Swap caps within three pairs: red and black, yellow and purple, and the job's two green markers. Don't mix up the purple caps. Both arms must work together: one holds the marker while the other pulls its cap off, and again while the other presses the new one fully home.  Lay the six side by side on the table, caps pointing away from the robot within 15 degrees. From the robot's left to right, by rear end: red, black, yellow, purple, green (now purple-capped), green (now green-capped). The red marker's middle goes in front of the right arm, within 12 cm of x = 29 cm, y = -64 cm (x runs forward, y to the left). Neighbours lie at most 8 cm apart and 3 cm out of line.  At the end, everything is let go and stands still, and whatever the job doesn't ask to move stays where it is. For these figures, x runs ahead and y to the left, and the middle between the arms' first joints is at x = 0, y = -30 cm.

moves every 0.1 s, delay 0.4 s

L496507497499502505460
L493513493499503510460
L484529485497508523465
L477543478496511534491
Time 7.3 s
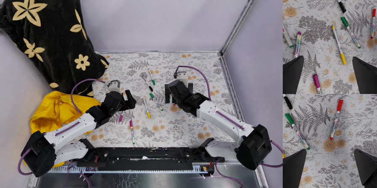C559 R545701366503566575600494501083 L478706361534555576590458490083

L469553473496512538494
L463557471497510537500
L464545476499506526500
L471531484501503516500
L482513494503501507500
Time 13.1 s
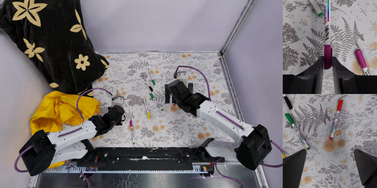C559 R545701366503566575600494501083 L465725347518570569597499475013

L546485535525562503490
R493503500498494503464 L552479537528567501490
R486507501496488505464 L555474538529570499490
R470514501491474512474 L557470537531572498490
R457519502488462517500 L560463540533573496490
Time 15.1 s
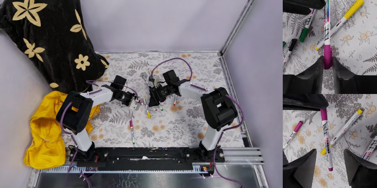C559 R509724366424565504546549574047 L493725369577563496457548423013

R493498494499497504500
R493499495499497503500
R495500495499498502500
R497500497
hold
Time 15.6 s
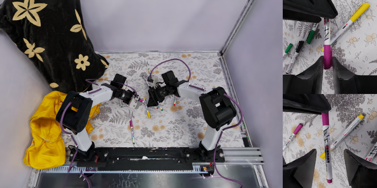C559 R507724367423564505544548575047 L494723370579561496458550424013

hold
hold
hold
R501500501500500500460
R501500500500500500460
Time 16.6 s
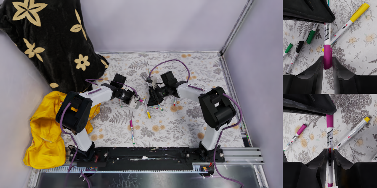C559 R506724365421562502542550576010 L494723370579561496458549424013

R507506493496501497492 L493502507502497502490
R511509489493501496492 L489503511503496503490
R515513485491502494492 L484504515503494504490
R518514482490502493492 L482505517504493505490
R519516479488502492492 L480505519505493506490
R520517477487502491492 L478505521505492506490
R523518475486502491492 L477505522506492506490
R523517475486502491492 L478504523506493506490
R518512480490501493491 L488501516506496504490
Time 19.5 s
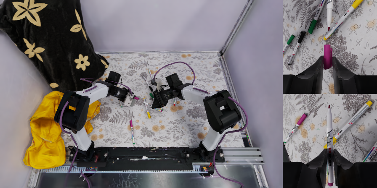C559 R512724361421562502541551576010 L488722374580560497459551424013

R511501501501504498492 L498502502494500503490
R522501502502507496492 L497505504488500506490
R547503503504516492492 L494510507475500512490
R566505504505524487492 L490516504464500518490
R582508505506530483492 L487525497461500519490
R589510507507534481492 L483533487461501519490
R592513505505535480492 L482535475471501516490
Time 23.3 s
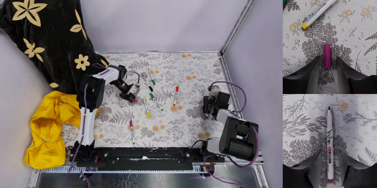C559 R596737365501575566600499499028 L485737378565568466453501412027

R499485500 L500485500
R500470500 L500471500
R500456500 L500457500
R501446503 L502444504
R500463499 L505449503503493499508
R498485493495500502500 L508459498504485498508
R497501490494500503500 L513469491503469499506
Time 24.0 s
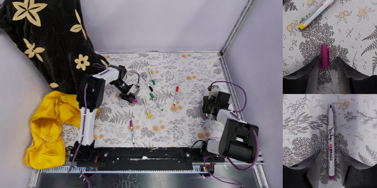C559 R596734365501575566600499499029 L485736377564568464453498412028

R498502492495500502500 L519478490503455498500
R499498497 L528480497505445498500
R500497499 L532479510508438497500
R500496500 L532477521510432497500
R501495502 L530478522510427496500
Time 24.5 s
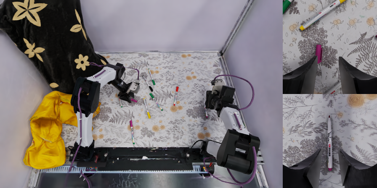C559 R596723366502574567600498499029 L484727371566569472467493406035

R501497501 L528476521510423495500
R501498501 L526472522512421494500
L522470522512420492500
L517472520513420492500
L514473516512420492500
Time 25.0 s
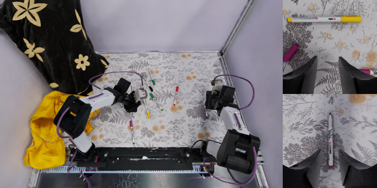C559 R596723365501575566600499499029 L490729360562577513529493405035

L514473513512421493500
L515482505511424495500
L511492495510428497500
L506502490510446499500
L501507490510464499500
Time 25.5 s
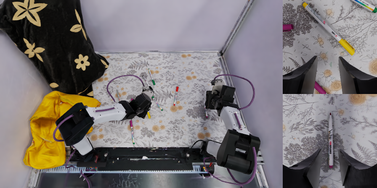C559 R596722365501575566600499500029 L500728356528578556589501455035

L494500497511478499500
L496490506511487498500
L501484512511492497500
L504484513510495497500
L505484513510497498500
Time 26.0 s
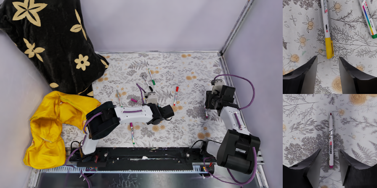C559 R595722365500575566600500500029 L507732350487577563599505515035

L506484513509497498500
L506485511508498498500
L504489509506499499500
L501495505504500500500
L500498502
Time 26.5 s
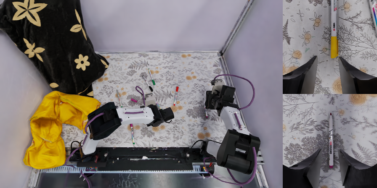C559 R595722365500575566600499500029 L506732350482575564597503523035

hold
hold
hold
hold
L501509499
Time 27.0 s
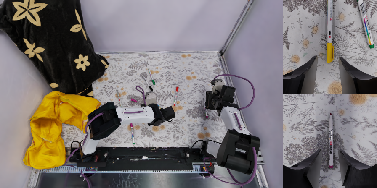C559 R595722365500575566600499500029 L507729352482570569597500525035

L501518499
L501523500
L499528499
L497527499
L497522498
L498515499
L498512498
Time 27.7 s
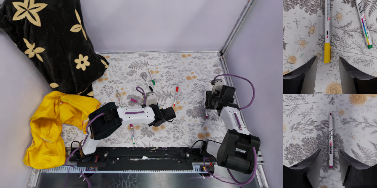C559 R595722366500575566600499500029 L508731353483570569597499524035

L497510498
L496510498
L495510498
L495510498
L495509498
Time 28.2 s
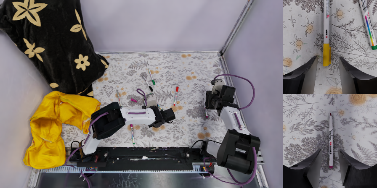C559 R596722366500575566600499500029 L508735353483570569597499524035

L497507498
L499503499
hold
hold
hold
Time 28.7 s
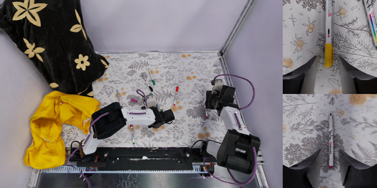C559 R596722366500575566600499500029 L507737352482570569597501524035

hold
L500500499500500499465
L500500500500500499465
L500500500500500499478
L500499500500500499487
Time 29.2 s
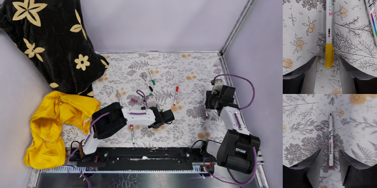C559 R596722366500575566600499500029 L507737352482570569597501524035

L501499500500500499487
L500499500500500499487
L500484499
L500468500
L500454500
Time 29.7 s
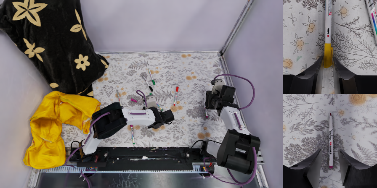C559 R596722366500575566600499500029 L507738352482570569597500524013

L502439501
L504446505502507499490
L500461507504513501490
L492478510507528507490
L488489514510539510490
L492488521514550510490
L504481528516556506490
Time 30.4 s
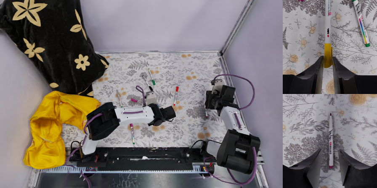C559 R596722366500575566600499500029 L508726352485570570598499522013

R488499500499496502518 L515476530518561504490
R477499501498493504518 L521474529519564503490
R452497501496484508513 L523473527520566503490
R429496500494476513500 L522472524521568503490
R413497498491470516500 L522471521521569502490
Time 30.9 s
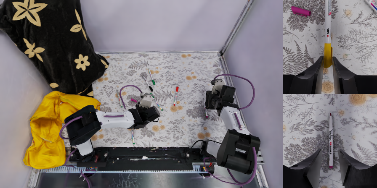C559 R596722366500575566600499500031 L495729354509567574596515475013

R407500495488469519500 L521472518522570502490
R405503492486468519500 L519473515522571502490
R405503490485467520500 L516476511521572503490
R405500489485467520500 L513479509520571503490
R406498489485467520500 L512481508518570504490
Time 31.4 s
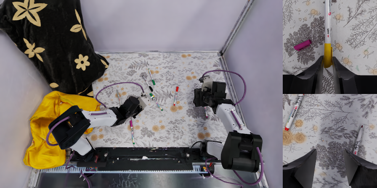C559 R576719369478574563596507526046 L492729363551563558556527422013

R406497489485467519500 L510486502514560503490
R406496487485466519500 L508490495510549502490
R418499486487471516500 L507494487505534499490
R430502484488475514500 L507494486501522497490
R451510482490484509500 L507492490500513496490
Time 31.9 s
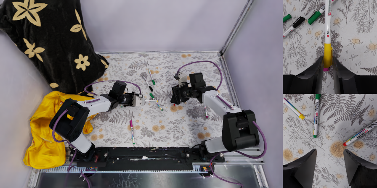C559 R540718371441572536573529562046 L491724372575562522489545411013

R463516484492490506500 L508489497499508495490
R473520486494495504500 L508488501499506495490
R476522488494497503500 L508487502499504494490
R484519489494499502500 L507489502499503495490
R491517488493499501500 L504494500499502496490
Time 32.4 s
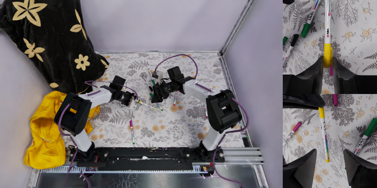C559 R512718370423563508545544578046 L491725370576565500459548422013

R497514487493500500500 L503497499
R498512488493500499500
R499513487493499499500
R500514486493499499500
R500513487493499499500
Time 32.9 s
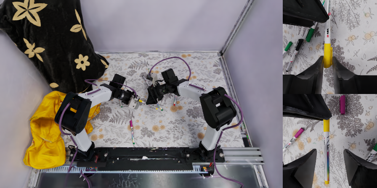C559 R506721370421561506541545579046 L493722370579561497458550424013

R500509490494499499500
R499503495497499500500
R499499497
R500498498
hold
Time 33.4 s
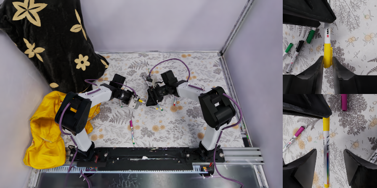C559 R505724367421561504541548577046 L494722370580561496458550424013

hold
hold
hold
hold
hold
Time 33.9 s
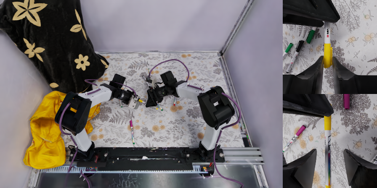C559 R505724366421561502540550577046 L494722370580561496458550424013

R500498501
R500498501
R500498502501500500460
R500498502501500500460
R500498502501500500467
R500498502501501500491
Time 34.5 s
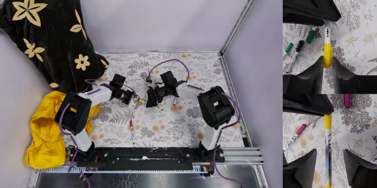C559 R505725366421562502541550576046 L494722370580560496458550424013

R500499502501501500492
R500499502501501500492
R503502498499501499492 L496501503500498502490
R506505495497501498492 L492502507501497503490
R510508491495501496492 L488503511502495504490
R514512486492502495492 L484504514503494505490
R517514484491502494492 L482505516503493506490
R519516481489502493492 L480505518504492507490
R520517478488502492492 L478505519504492507490
R521518475487502492492 L476506521504492507490
R523519474487502491492 L476506521504492508490
R519514477489501493491 L485502515504495505490
